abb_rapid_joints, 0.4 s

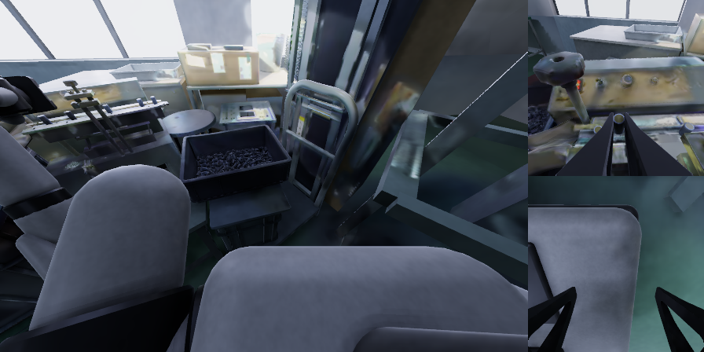R joints 56 20 3 -134 2 75 -1, 153 -199 -261, 0 1 -100, 0 -100 -1, 89. L joints -12 38 61 -117 29 72 -11, 462 631 376, 81 53 -22, 55 -84 0, 12. Torso joints 280. Base. Camera 63 60 505, 70 -1 -72, 0 -100 1
T_ROB_R: MoveAbsJ [55.6,20.0,3.1,-133.6,1.7,74.7,-1.5], vmax, fine, tool0;
T_ROB_R: g_MoveTo 88.9;
T_ROB_L: MoveAbsJ [-12.1,37.9,61.5,-117.4,29.0,72.3,-10.6], vmax, fine, tool0;
T_ROB_L: g_MoveTo 11.6;
Set_torso [280.0];
Set_base [0.0,0.0,0.0];

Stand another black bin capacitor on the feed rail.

T_ROB_L: MoveAbsJ [-12.6,37.2,60.0,-116.2,28.2,71.6,-9.2], vmax, fine, tool0;
T_ROB_L: g_MoveTo 0.0;
